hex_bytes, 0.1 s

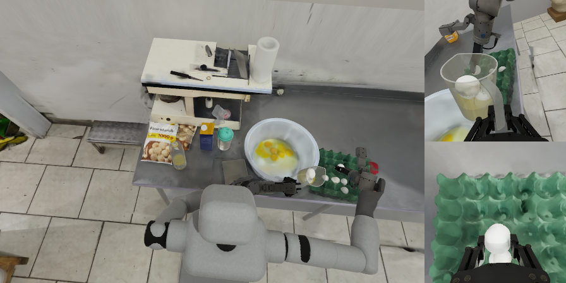R 710 1160 485, 12 80 59, 98 1 -22, 38. L 417 1055 347, 96 27 12, 3 33 -95, 15. Camera 1288, 1 88 48, 100 -1 0

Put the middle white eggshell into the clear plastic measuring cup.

8217E976E82C88D7D4837800800800800800800FFF
